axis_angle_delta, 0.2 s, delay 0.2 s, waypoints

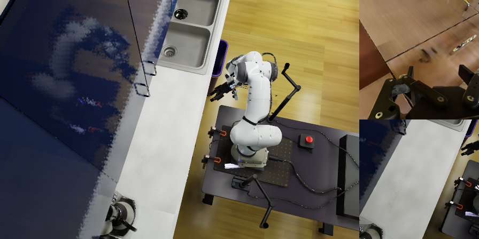R 267 -386 -104, 68 49 -54, -14 81 57, 88. Camera 271 525 1711, 9 -36 -93, -97 -24 0

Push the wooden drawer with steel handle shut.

done
